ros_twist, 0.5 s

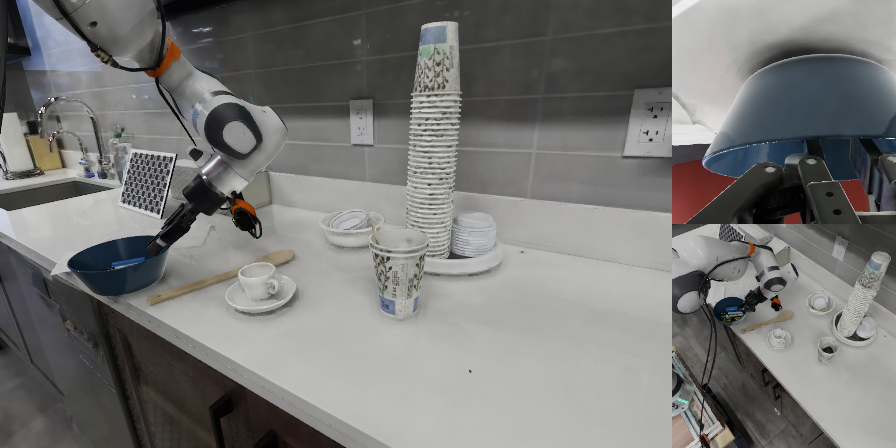R 465 137 70, -63 44 -64, -57 -82 0, 24. Camera 143 -568 332, 75 58 -33, 60 -80 -5

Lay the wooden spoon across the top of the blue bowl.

twist: {linear: {x: 0.006, y: -0.008, z: 0.019}, angular: {x: -0.01, y: 0.00, z: 0.00}}
gripper: {position: 0.024}
